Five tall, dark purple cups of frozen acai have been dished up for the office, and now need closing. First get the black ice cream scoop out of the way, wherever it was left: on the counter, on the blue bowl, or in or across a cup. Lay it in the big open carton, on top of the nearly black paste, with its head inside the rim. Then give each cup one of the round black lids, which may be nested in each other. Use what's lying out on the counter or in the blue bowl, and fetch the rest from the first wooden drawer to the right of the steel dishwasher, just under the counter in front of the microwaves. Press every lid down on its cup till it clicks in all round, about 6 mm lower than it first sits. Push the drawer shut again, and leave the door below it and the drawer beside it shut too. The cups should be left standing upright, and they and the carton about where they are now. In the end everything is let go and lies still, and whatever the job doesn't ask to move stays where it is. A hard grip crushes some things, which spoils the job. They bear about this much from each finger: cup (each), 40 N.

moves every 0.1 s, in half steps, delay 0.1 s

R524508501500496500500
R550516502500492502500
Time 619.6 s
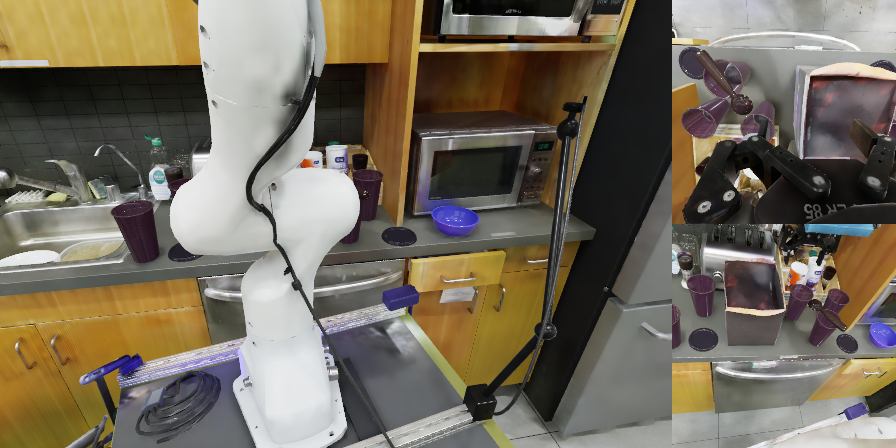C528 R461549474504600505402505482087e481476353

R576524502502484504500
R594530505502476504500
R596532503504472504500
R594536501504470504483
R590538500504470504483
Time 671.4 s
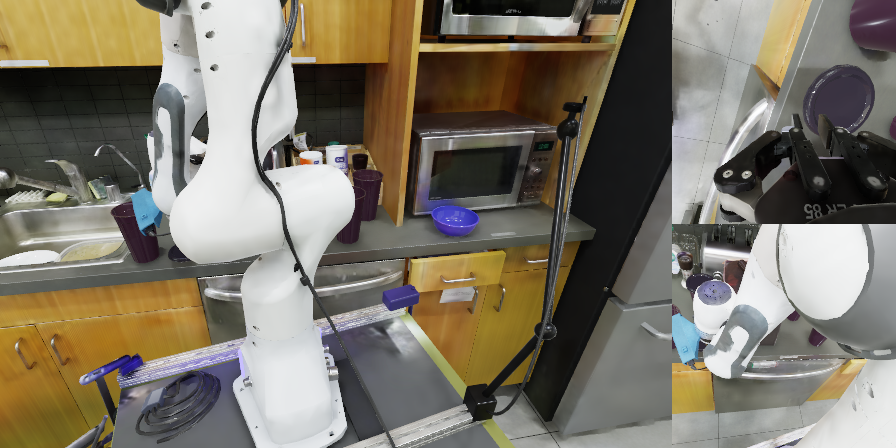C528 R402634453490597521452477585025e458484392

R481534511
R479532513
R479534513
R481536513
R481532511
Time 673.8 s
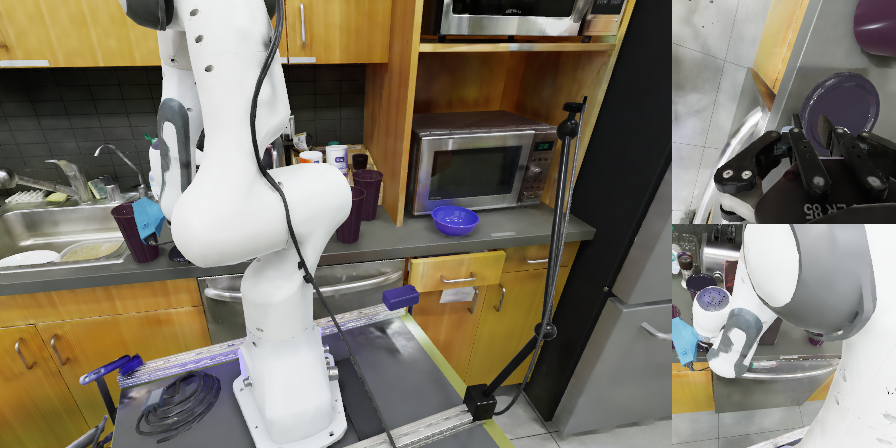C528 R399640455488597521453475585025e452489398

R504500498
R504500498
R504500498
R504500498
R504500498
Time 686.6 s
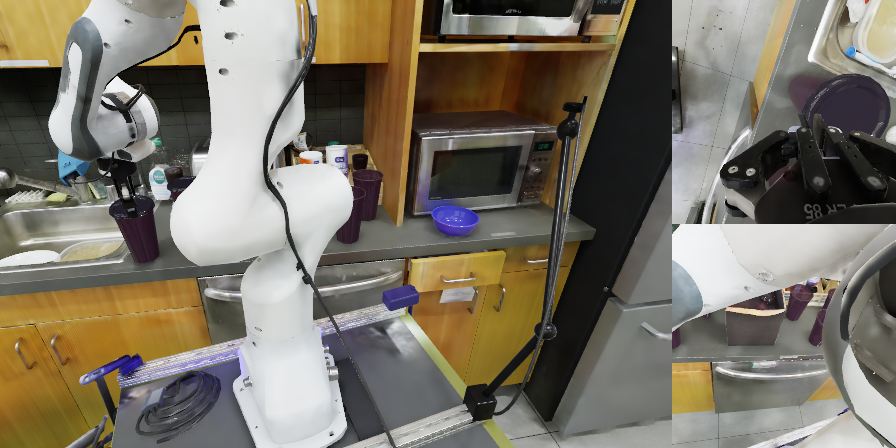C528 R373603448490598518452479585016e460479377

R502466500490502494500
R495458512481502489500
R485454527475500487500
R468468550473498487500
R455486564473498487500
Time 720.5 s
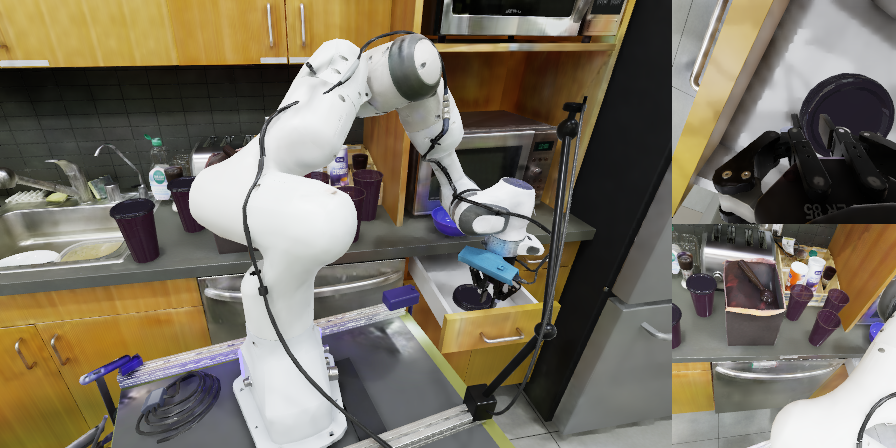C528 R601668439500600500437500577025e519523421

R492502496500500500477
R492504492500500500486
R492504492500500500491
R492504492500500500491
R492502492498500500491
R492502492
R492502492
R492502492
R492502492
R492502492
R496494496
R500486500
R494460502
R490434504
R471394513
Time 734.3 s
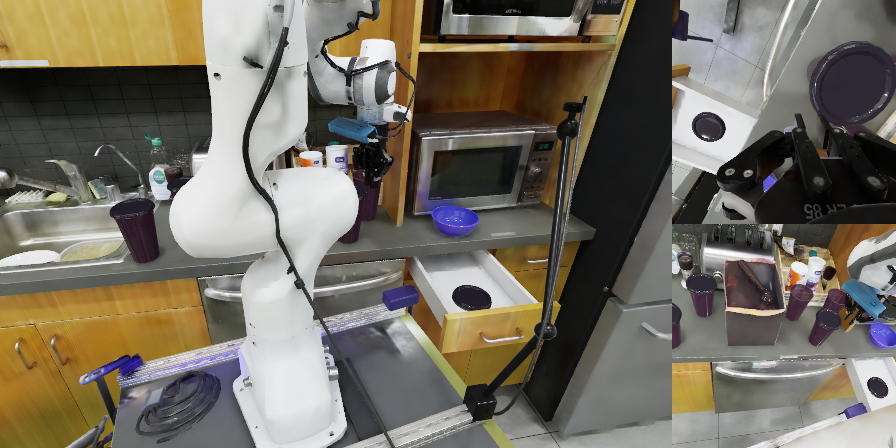C528 R524597476500600502439498579019e486478375

R568520461498494498500
R570528465498494498500
R580538462498494498500
R567532471498494498500
R565540473498494498505
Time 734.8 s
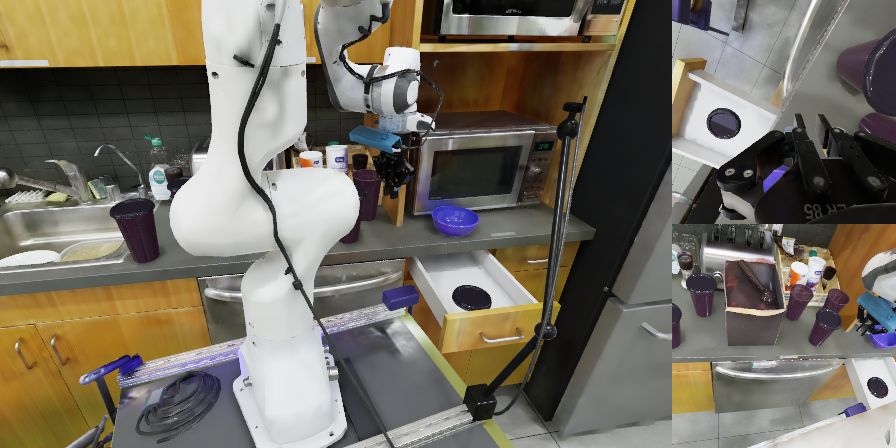C528 R536601468499600501438499579019e488478376

R565546475498494498505
R573554472
R563546477
R565550477
R565554477
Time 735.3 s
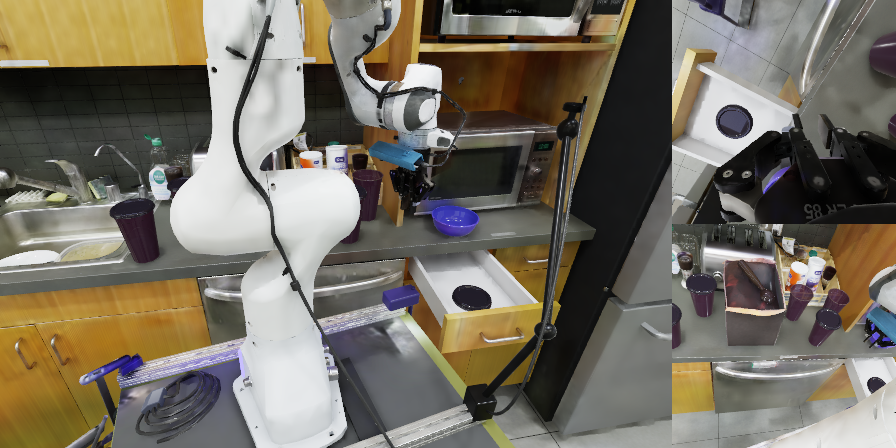C528 R547609463499600501438499578025e487480383

R573560474
R563548481
R567548481498496496500
R569548485498496498500
R577554482498494498500
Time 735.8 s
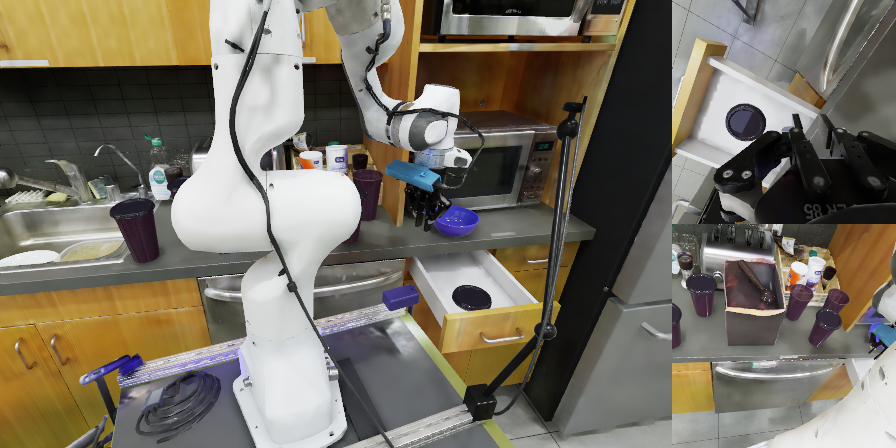C528 R557619457499600501438498579025e488483393

R568544489498494498500
R571544487498494496500
R575542486498494496500
R583544482498494498500
R569536487498494498500
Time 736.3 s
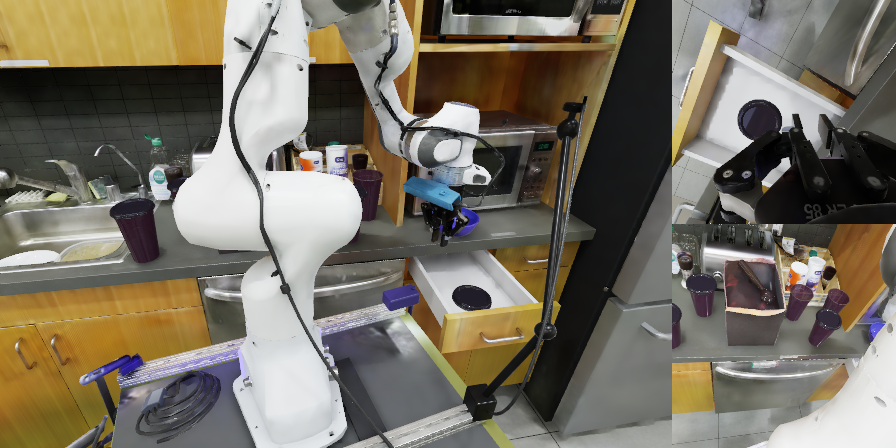C528 R568628452499600501438499579025e491489402

R573538486
R578540488
R585544486
R574536488
R574542488
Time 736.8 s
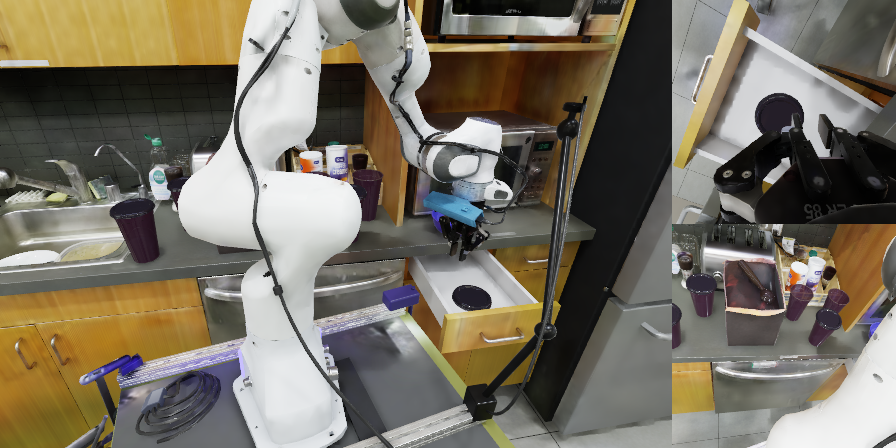C528 R579635446499600500438499579025e498495408

R576548488
R582554488
R570546493
R568554493
R562558497
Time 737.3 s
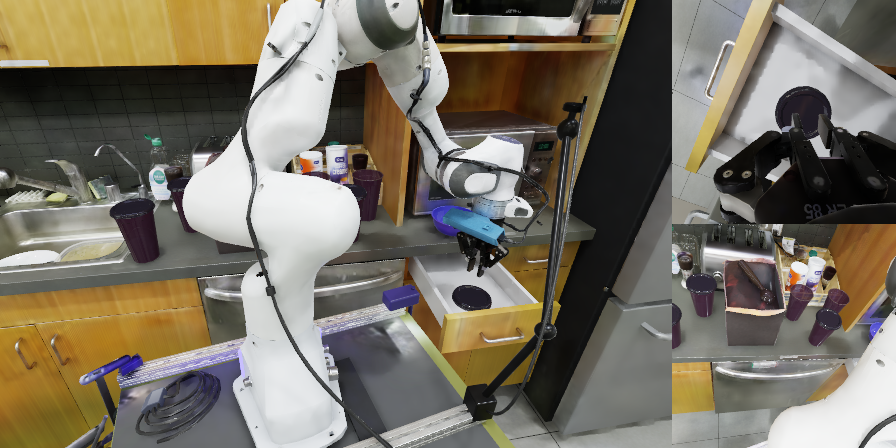C528 R590644441499600500438499579025e507502413

R558560499500494498500
R554556499500494498500
R546542504500494496500
R538536508502494496500
R531530513502494498500
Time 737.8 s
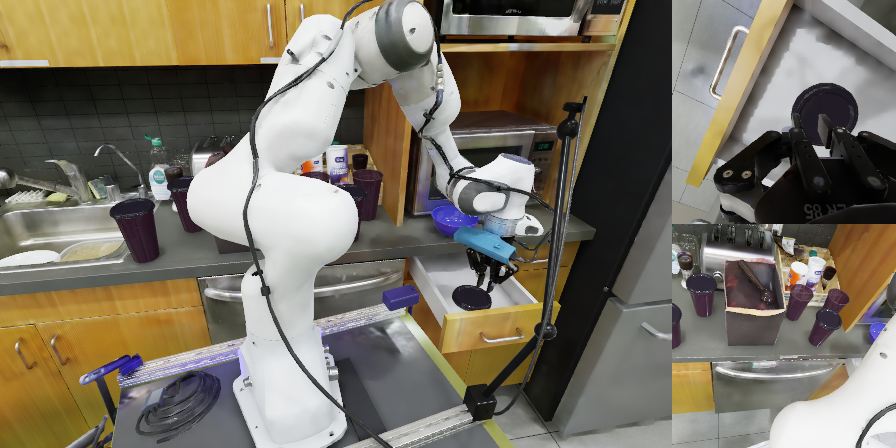C528 R596654438499600499438500579025e514510416

R525526513502494498500
R525522513
R525520511
R523520511
R523518511
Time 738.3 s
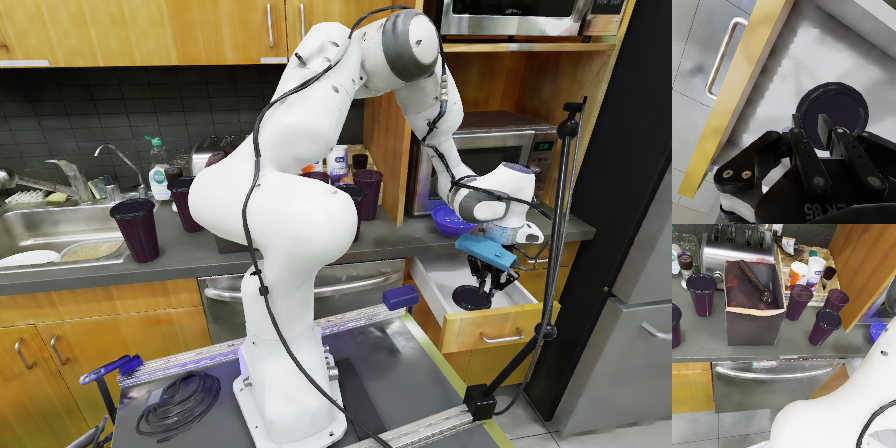C528 R598659438499600499438500579025e516514417

R523518511
R523512511
R521506511
R521502511
R519500513
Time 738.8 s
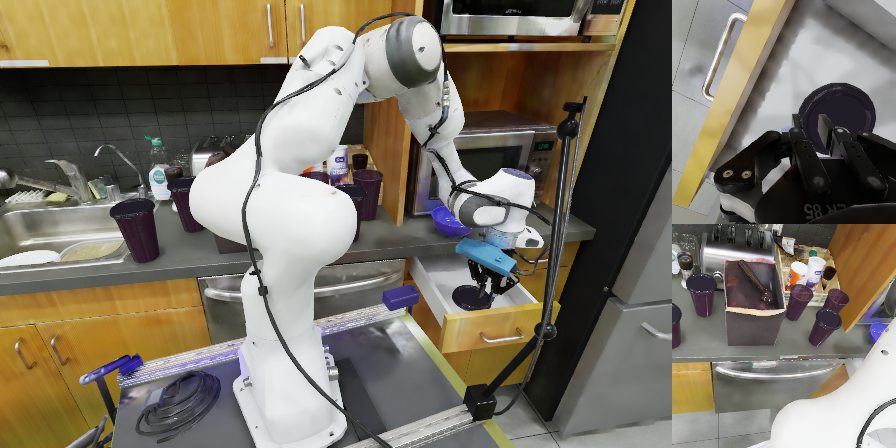C528 R598662438499600499438500579025e518516418

R519498513
R517498511
R514500509
R510500506
R506502502
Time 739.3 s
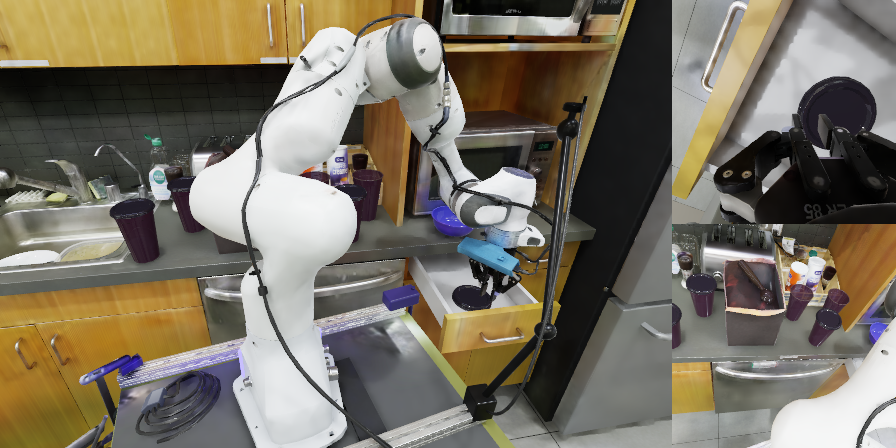C528 R600661439500600500437500577025e518517418

hold
hold
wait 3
R500510504
R502520506
R504528506
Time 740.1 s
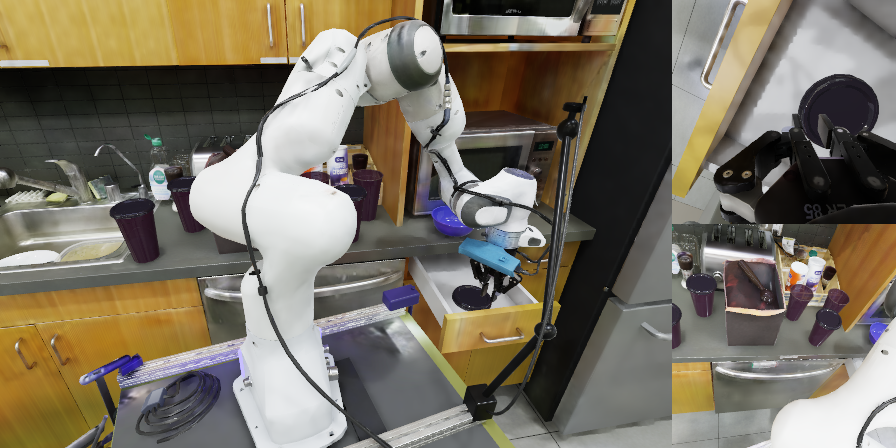C528 R601662440500600500436500577025e518518418

R508530506
R508528504
R508524504
R506522502
R504520502
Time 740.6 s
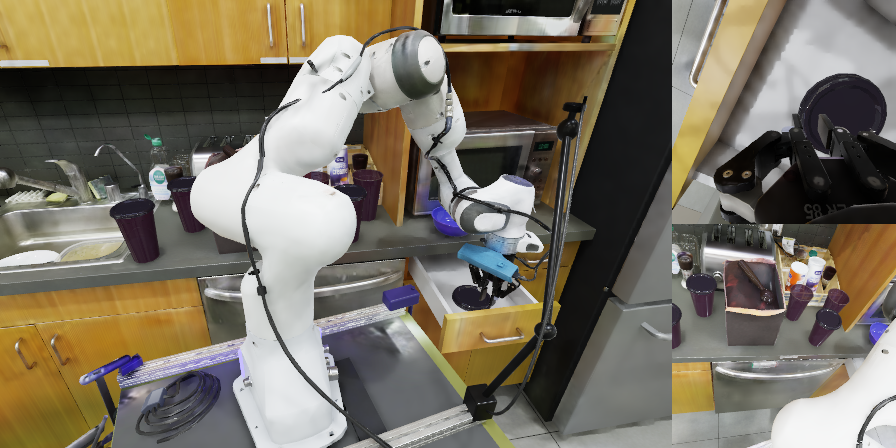C528 R601667440499600500436500577025e520521419

R504518502
R504512502
R504508502
R504504500
hold
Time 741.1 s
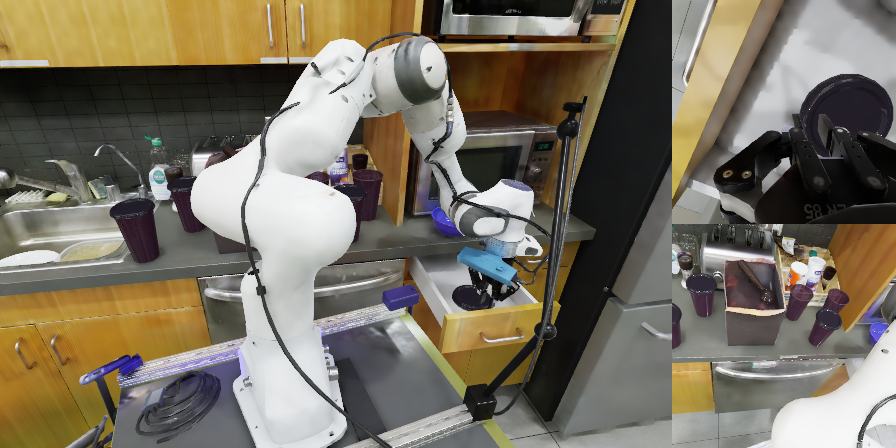C528 R601669440500600500436500577025e521523420

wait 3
R500508500
R500512500
R500512500
R500512500
R500512500
R500512498
R498512498
R498512498
R498512498
R498512498
R498512498500502500476
R498512498500502500476
R496512496498500500479
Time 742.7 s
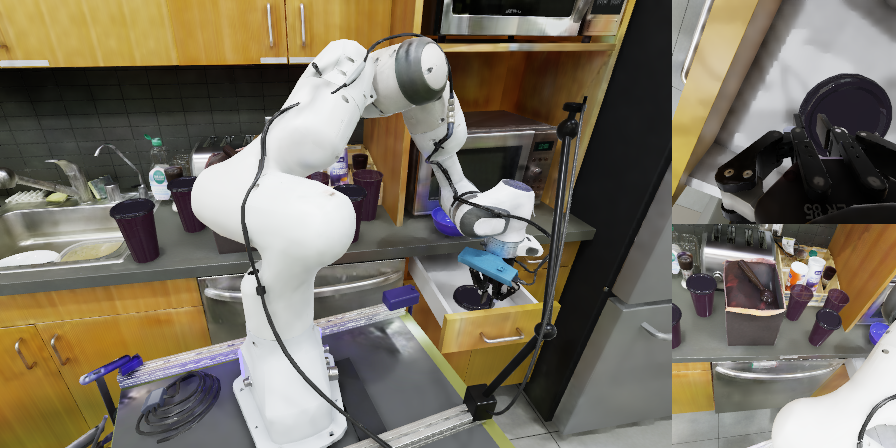C528 R602669441500600501437499577017e521523420

R492514492498500500489
R492512494498500500491
R492512494498500500491
R492512494498500502491
R492512492
R492512492
R492512494
R492512492
R492512492
R496500496
R498486500
R494460502
R490432504
R469392512
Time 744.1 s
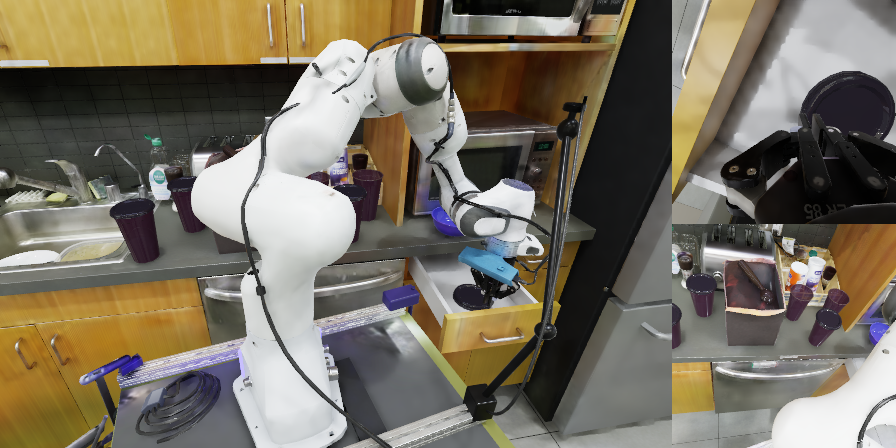C528 R603668442501600502436499577010e521522419

R445358519
R415340524496502504491
R414374512496504506491
R400378509496504506491
R392384505496504508491
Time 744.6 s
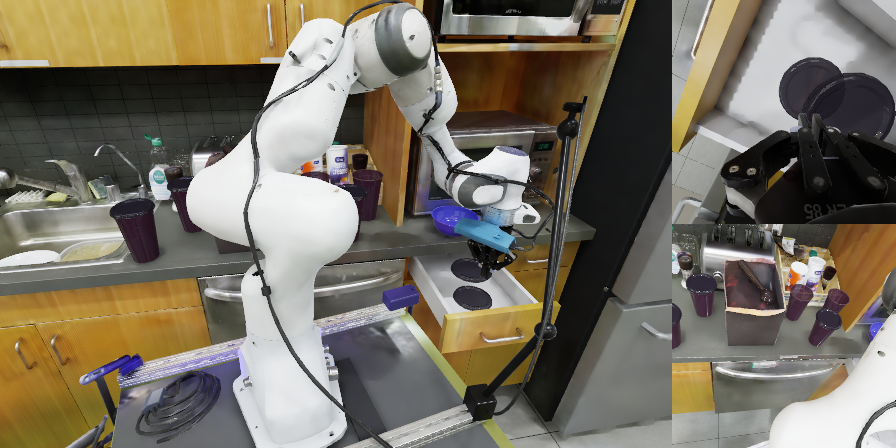C528 R599649449503600502435500576010e512510417

R382376508494504508491
R400400501496504508491
R392398505496504508491
R386396505496504508491
R374388512496504506491
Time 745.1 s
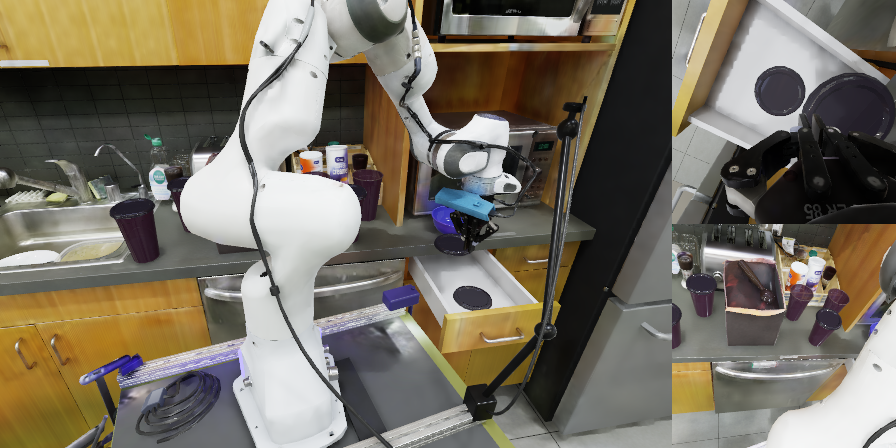C528 R587632456503600502435501576010e500498411

R363380519496504508491
R386410505498506508491
R386414501498506510491
R386412499496506508491
R374404508496504508491
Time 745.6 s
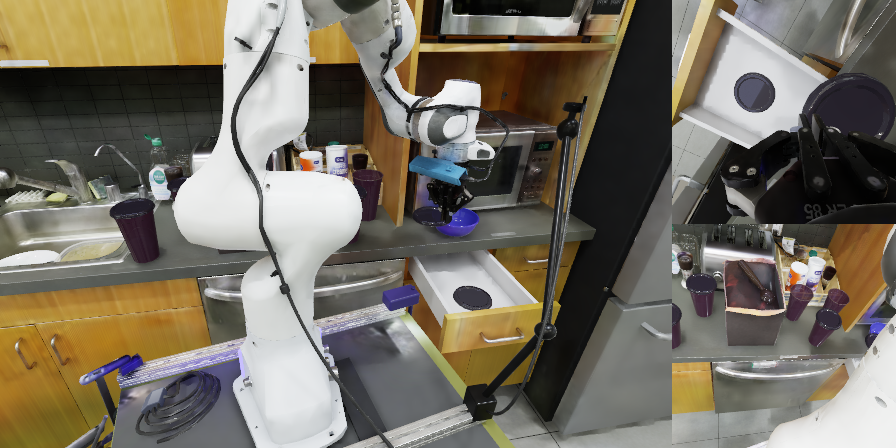C528 R571615464504600502435501576010e491487400

R363394519496504508491
R357398525498504510491
R357406525496504508491
R371432520496504508491
R383452518494504506491
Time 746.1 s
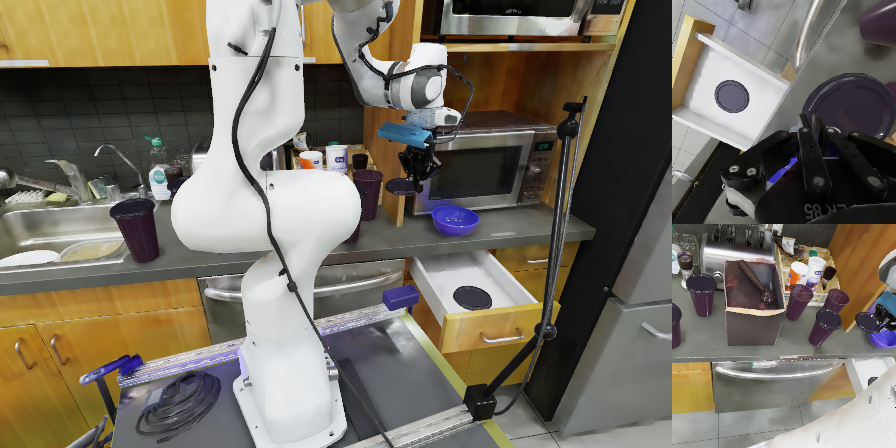C528 R551597475503600503436499576010e487481386

R395468517492504504491
R424480502492504504491
R428484505492502502491
R428484509492502502491
R417482518490504502491
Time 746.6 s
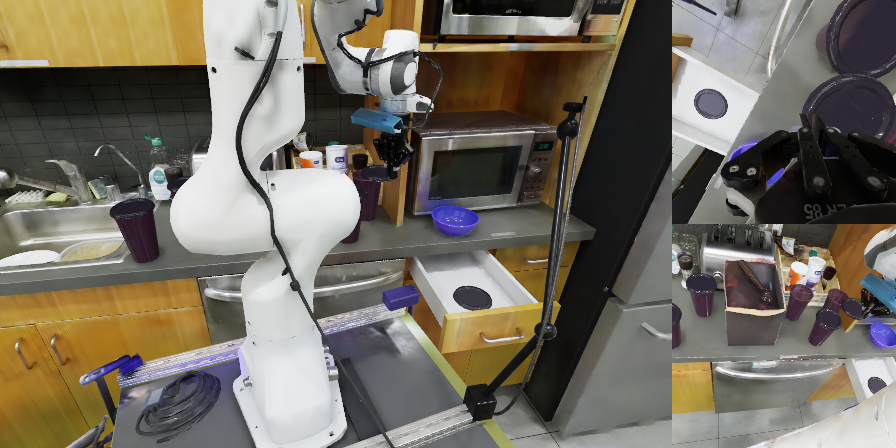C528 R535592483501600504436497576010e485479383

R430484509490504502491
R429486513490504502491
R429490517490504500491
R421492526490504500491
R435496517490504500491
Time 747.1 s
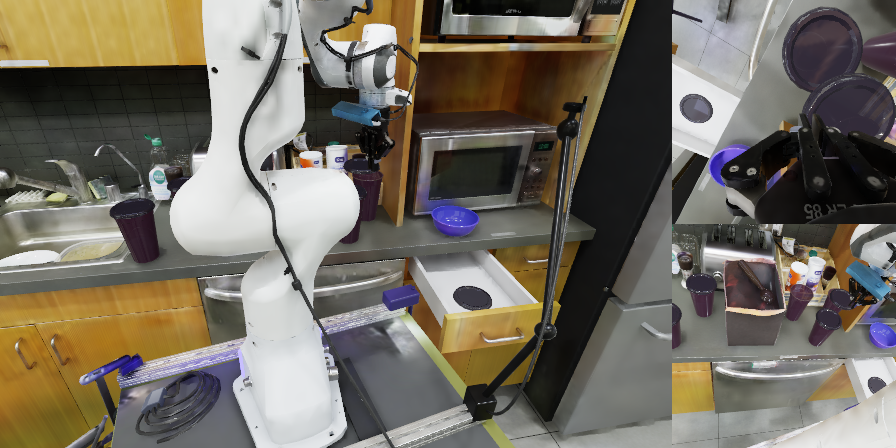C528 R523589491500600504435497576010e483479384

R433498521490504500491
R431500523490506502491
R421498530492506502491
R437500519490506502491
R435502521490504500491
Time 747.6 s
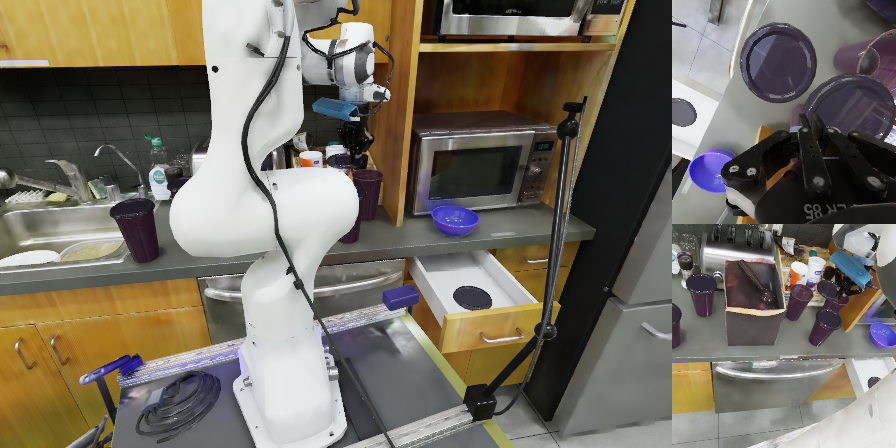C528 R510588499500600504435497576009e480481388

R439504521490504500491
R439504521490506500491
R443504517490506500491
R456504508490506500491
R464506502492506500491
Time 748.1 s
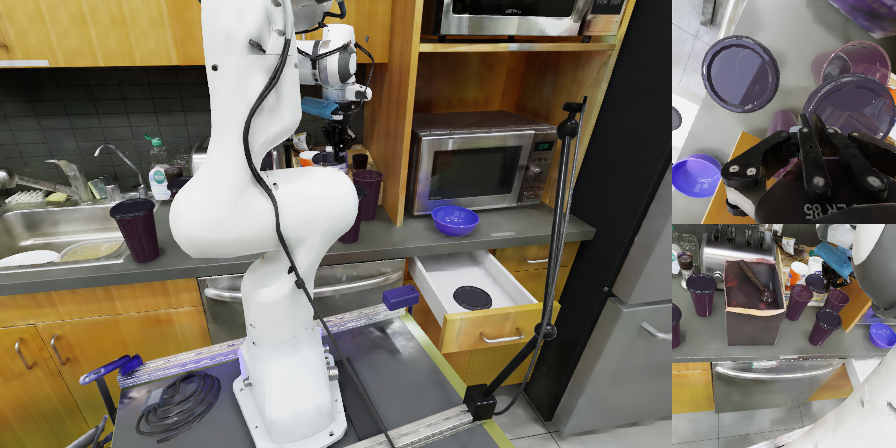C528 R500589506500600504435497576009e476482393

R472508497492506500491
R476510495492506500491
R478510495492506500491
R478508495492504500491
R480508495492504500491
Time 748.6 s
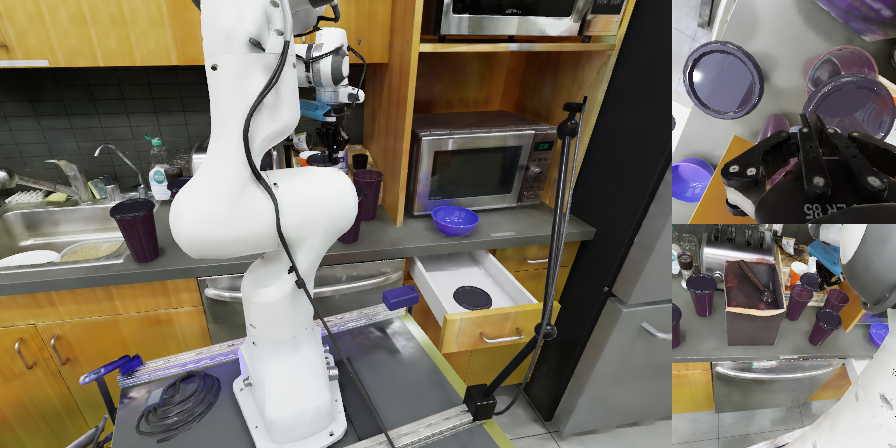C528 R496591509500600503435498576009e474484396

R480508493494504500491
R482506491494506500491
R485502489494506500491
R489500488494506500491
R491498488494506500491
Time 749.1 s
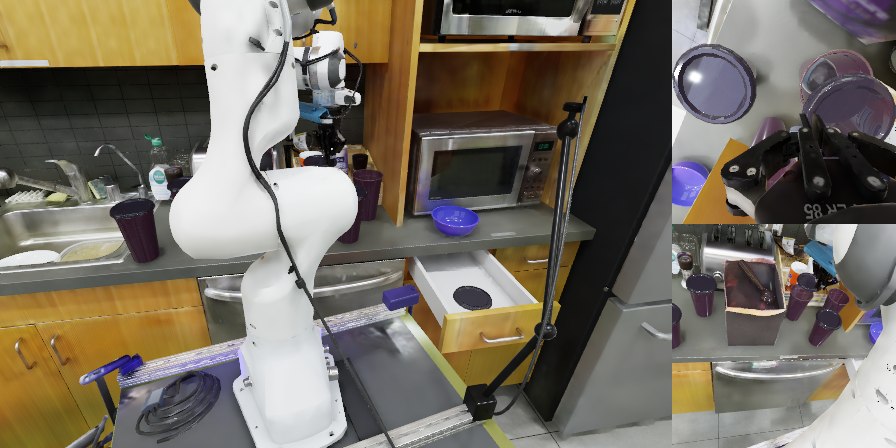C528 R493593510500600503435498576009e473485398

R491498486494506500491
R493498484494504500491
R493498484494504500491
R493498484494504500491
R495496486
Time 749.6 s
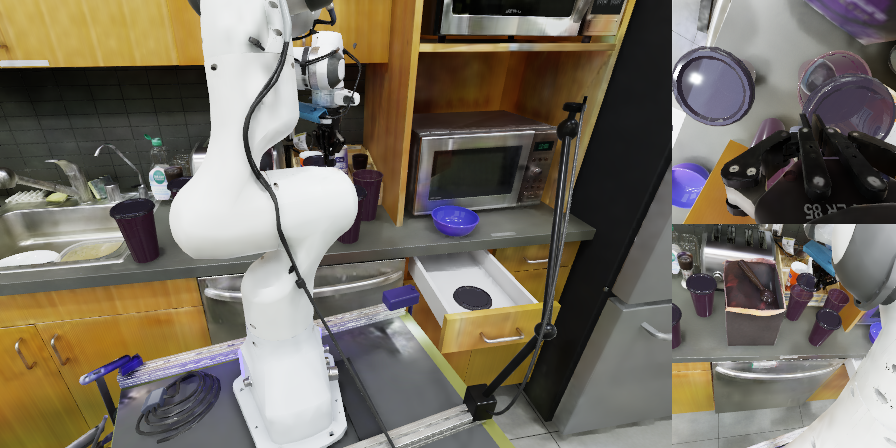C528 R493593510500600502436498577009e473485398

R500496490
R504494494
R504496496
R504496498
hold
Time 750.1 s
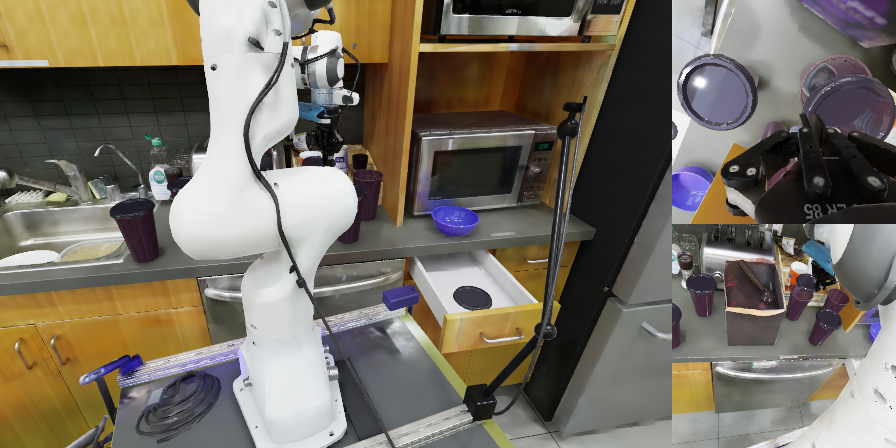C528 R492593509500600500437500578009e473485398

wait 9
R494512490
R485522485
R485524485
R483526485
R485522489
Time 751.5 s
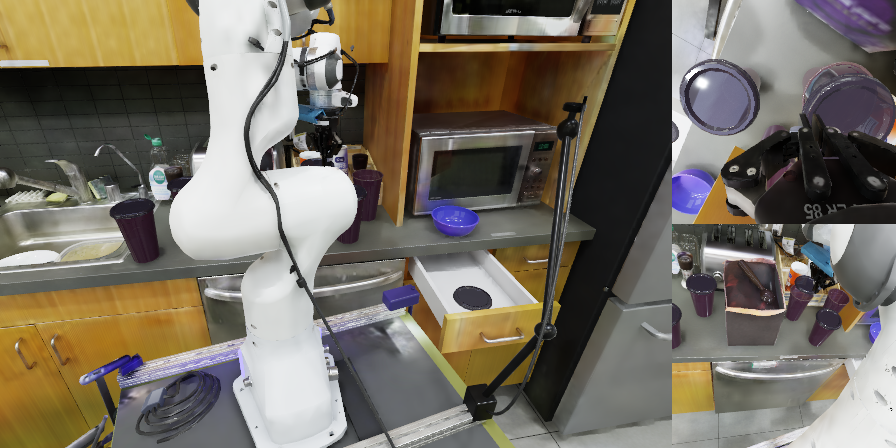C528 R491595507500600498436501577009e473485398

R488522493
R488520493
R490514496506502500491
R492516498506502500491
R492518500506502500491
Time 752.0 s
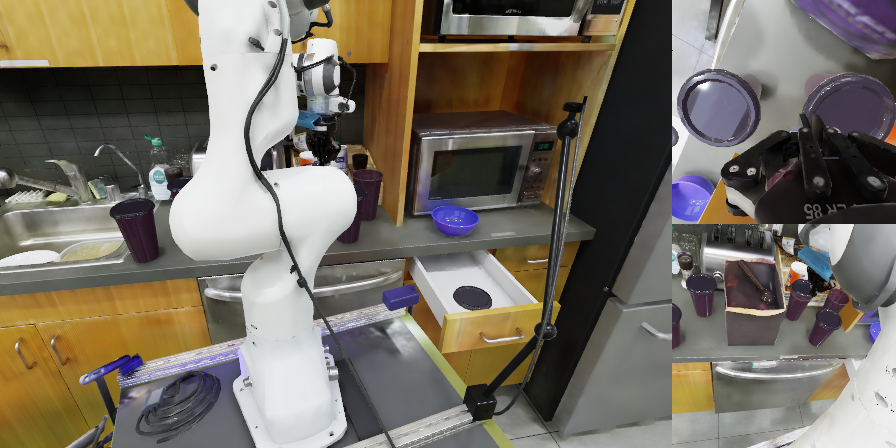C528 R489598505500600498436502577009e472485398

R494520502
R494516502
R494514504
R494510506
R494508506
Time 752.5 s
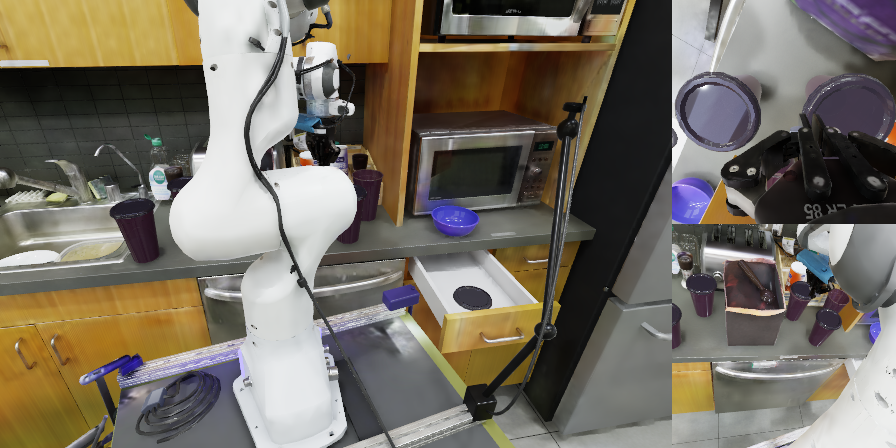C528 R489599504500600498436502577009e472485398

R494508506
R496508506
R496508504
R498504502
hold
